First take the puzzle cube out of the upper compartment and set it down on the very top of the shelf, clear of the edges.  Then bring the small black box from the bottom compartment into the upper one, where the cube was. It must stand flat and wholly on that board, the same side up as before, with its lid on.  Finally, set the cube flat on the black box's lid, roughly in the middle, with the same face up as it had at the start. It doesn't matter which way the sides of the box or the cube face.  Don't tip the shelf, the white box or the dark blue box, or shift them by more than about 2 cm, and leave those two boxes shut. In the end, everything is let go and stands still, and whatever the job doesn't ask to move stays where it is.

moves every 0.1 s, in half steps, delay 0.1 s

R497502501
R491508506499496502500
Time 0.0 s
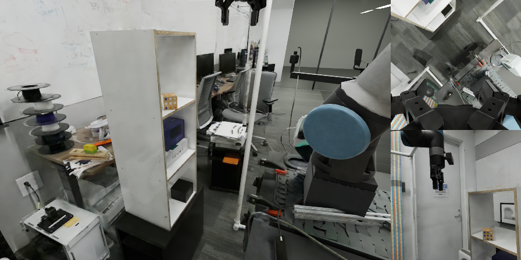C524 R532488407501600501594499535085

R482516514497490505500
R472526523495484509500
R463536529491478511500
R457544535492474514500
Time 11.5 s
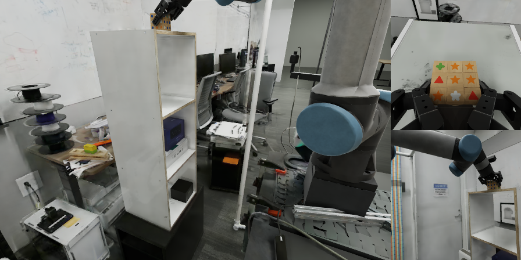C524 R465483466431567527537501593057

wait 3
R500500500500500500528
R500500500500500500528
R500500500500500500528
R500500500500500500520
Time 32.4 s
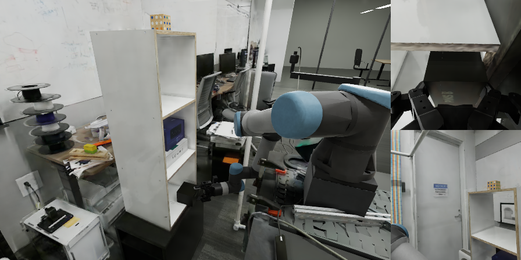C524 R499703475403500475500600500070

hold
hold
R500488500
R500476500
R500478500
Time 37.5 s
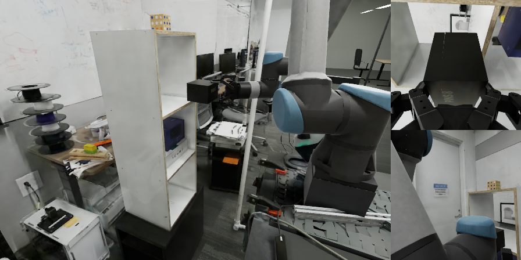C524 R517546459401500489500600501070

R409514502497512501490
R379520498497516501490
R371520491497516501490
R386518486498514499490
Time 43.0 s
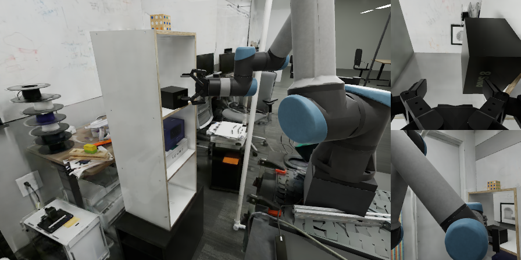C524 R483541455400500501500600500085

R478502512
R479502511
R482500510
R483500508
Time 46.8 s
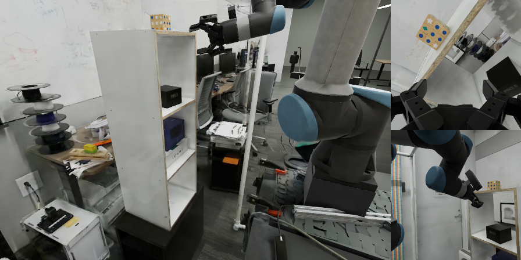C524 R497497447405523522531580551085

R498496503503500499500
R494488510509500494500
R486476519519500488500
R479464527528498482500
R473456533534494479500
R470450533540492473500
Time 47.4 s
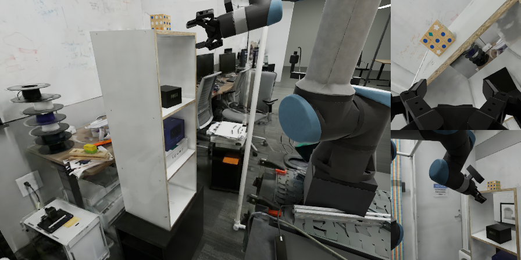C524 R494491452407528525538568563085

R466444533545490469500
R465442526547488466500
R466442521547486466500
R469444516546484467500
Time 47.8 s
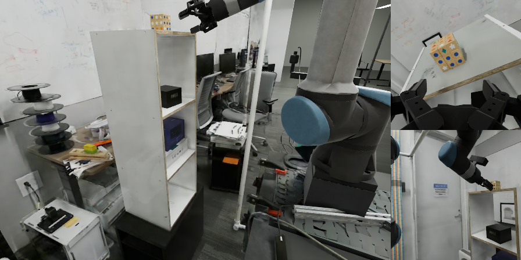C524 R489481457412539529544538581085

R472448511543484468500
R476454504538484469500
R481464500531486472500
R485474498524490480500
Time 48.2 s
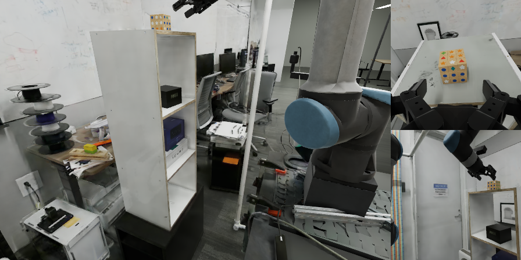C524 R484472459418548531540508591085

R491484499515494488500
R494494499506496494500
hold
hold
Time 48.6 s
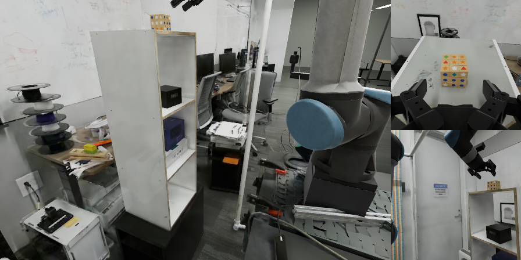C524 R483470459420550532537500593085

hold
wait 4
R462524519
R388574548
R356596554
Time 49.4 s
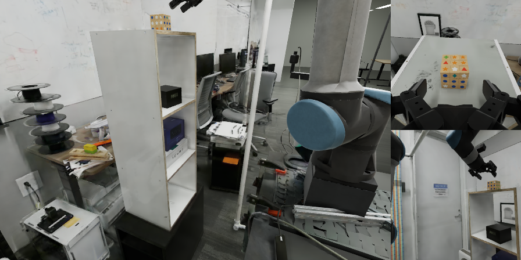C524 R476474462420550532537500593085

R405566533
R471520508
hold
hold
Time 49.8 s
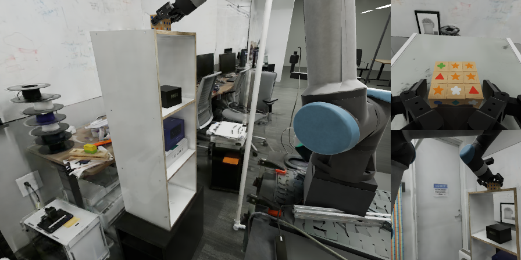C524 R464483466420550532537500593085

hold
R502498501500502500460
R502498501500502500460
R500498500502502501460
R500498500502500501460
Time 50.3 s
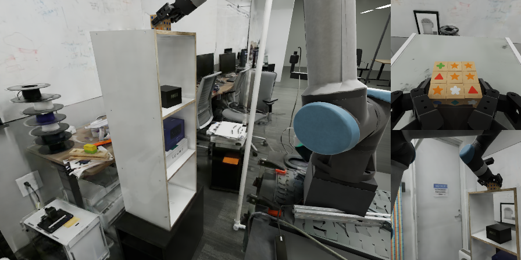C524 R464483466420550532537500593057

R501500498500500500460
R501500498500500500460
R500500500500500500460
hold
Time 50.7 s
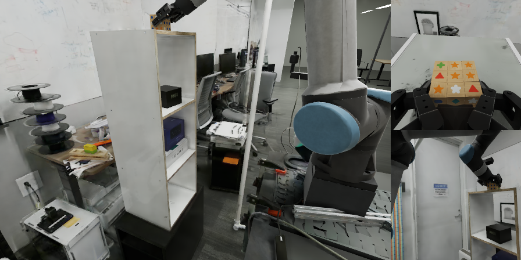C524 R464483466420550533537500593057

hold
hold
hold
R500490500
R500478500
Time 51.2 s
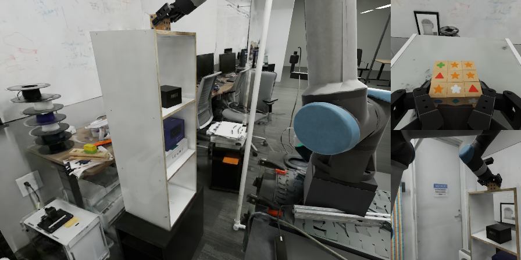C524 R464482466420550532537500593057

R499480502
R499492502
hold
hold
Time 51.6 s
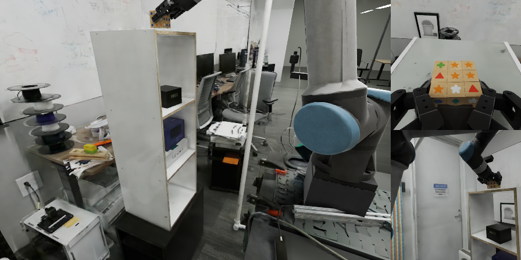C524 R464479466420550532537500593057

hold
R521496497
R574488487498506499490
R634480470498510499490
R667480451500514500490
R655488440500514500490
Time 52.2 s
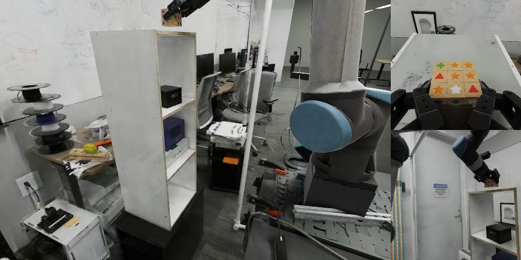C524 R483477462422551536542501591057

R608498451500510500490
R549500474
R512500491
hold
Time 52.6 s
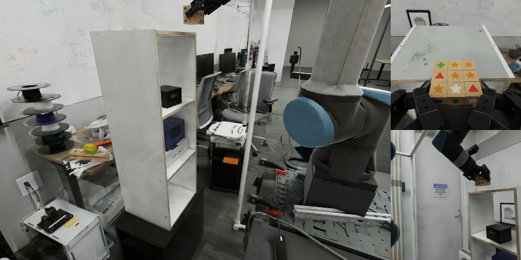C524 R497477456423551539546501589057

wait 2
R500526504498500499490
R497592512491496499490
R498672515481494500490
R501720506476490501490
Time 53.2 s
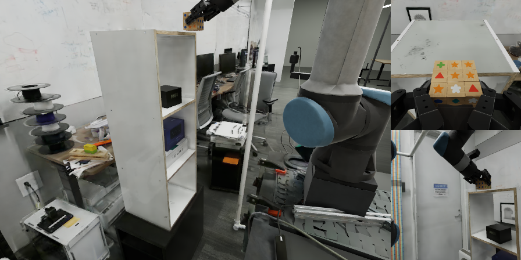C524 R496491457423553535544505590057

R509710489476492504490
R508648484483494504490
R506570490492498502490
R501520498
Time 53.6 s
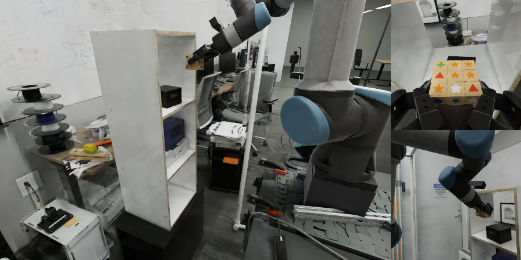C524 R497520455420555526540516590057

R502504501
hold
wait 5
R484510511503500499490
R442532540509498496490
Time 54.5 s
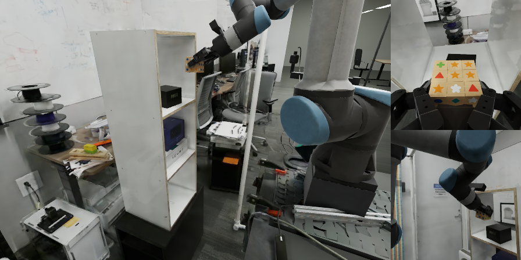C524 R497520455421555526540516590057

R384560569518496497490
R339578577524494499490
R330578562524494503490
R370556535517496503490
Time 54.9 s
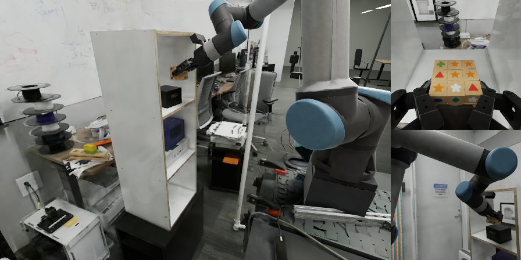C524 R473533468420552531538503592057

R435526514508498503490
R482504503
R497496501
R497496501
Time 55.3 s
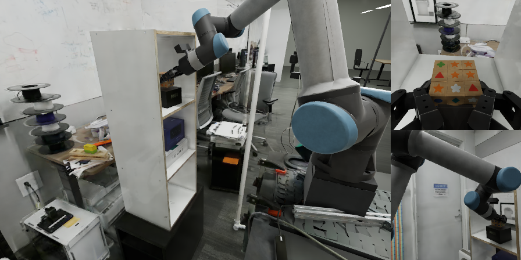C524 R465537470420550532537500593057

R497496501
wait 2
R498502499
R498504499
R498506499
R501506498
R501508498
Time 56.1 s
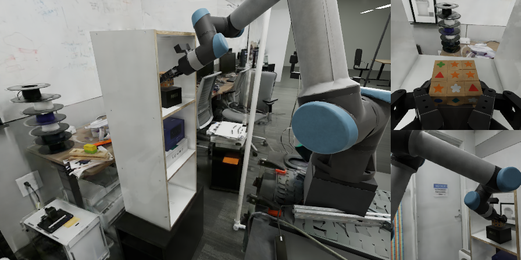C524 R464537470419550532537500593057

R501508498
R501508498
R501510498
R501508498
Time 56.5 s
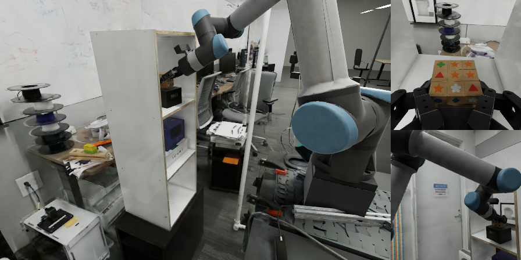C524 R464538470419550532537500593057

R501506498
R501504498
R501504498
R501504498
hold
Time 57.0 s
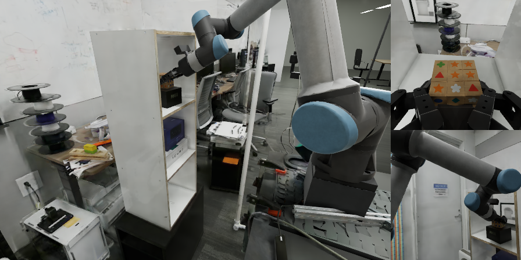C524 R464538470419550532537500593057

hold
hold
R501500498500500500528
R501500498500500500528
R500500500500500500528
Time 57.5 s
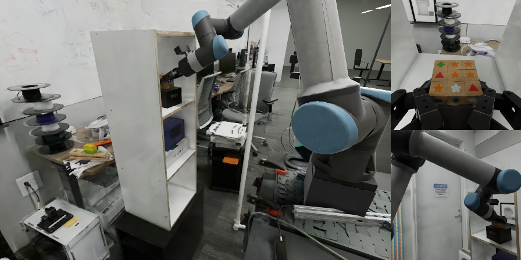C524 R465539469420550532537500593064

R500498500500500500521
R500498500500500500508
hold
hold
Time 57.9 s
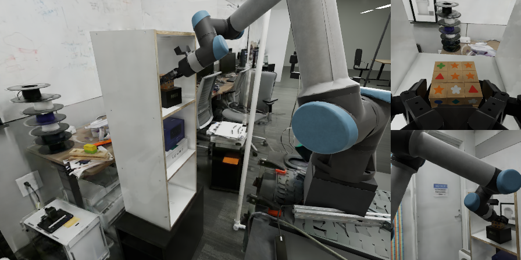C524 R465539469420550532537500593085

R530492493
R596480470
R651472443
R638476440
R573486465
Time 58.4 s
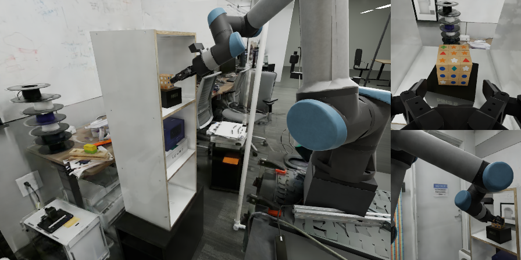C524 R485535461420550532537501593085

R520494491
hold
hold
hold
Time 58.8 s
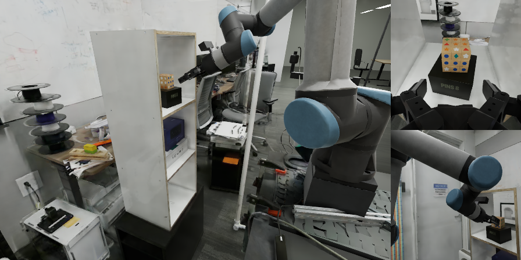C524 R488535460420550532537500593085

hold
hold
hold
hold
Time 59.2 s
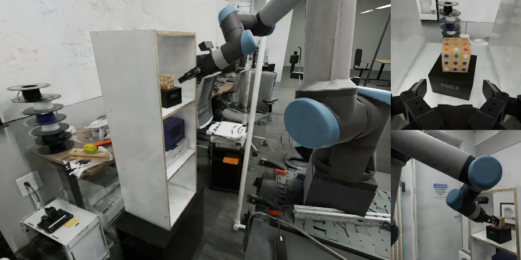C524 R488535460420550532537501593085

hold
hold
hold
hold
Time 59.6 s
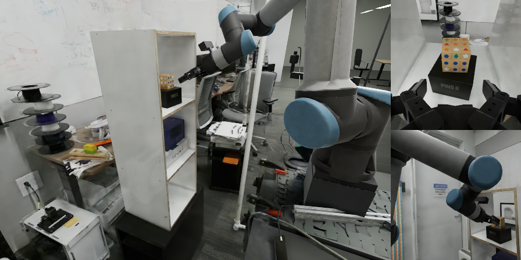C524 R488534460420550532537500593085

hold
hold
hold
hold
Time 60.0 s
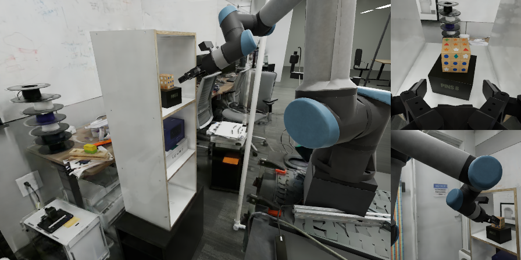C524 R488534460420550532537500593085

done
